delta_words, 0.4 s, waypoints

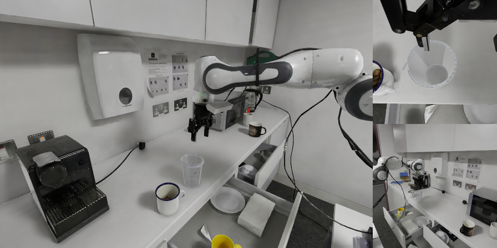R 61 336 697, -4 100 -7, 65 8 75, 88. Camera 547, 0 35 94, 100 0 0

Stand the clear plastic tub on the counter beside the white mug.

R left 4 up 3 away 1 tipaway 0 close 1
